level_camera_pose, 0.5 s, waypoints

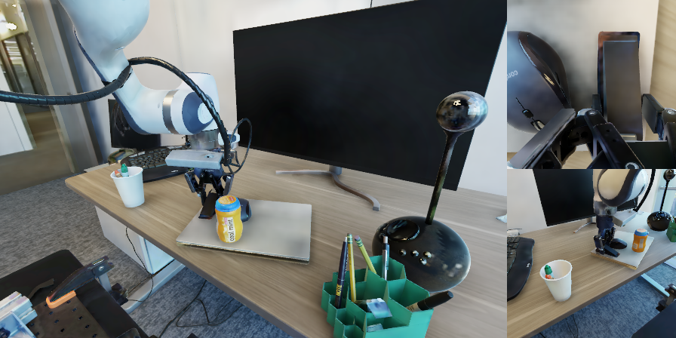R -130 350 623, 0 100 0, -97 0 24, 46. Camera 383, -1 37 93, 100 3 0
R467587406500600500403500524046

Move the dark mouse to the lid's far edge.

R468579404500600500403500523045
